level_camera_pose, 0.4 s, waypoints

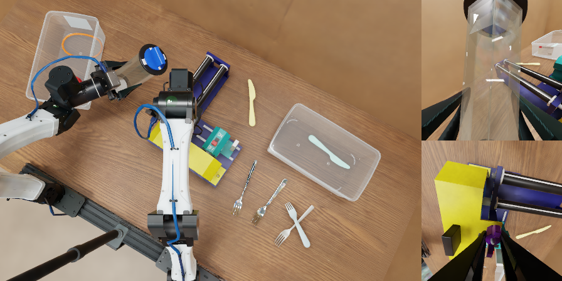R -69 793 163, 1 100 0, 40 -1 92, 23. L -226 769 318, 87 20 45, 38 29 -88, 65. Camera 959, 0 99 16, 100 0 0
R483698291501600500540499592023 L443692330587520545538529412065

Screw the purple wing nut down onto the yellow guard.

R483698291501600500580499560019 L443692329587520545538529412024
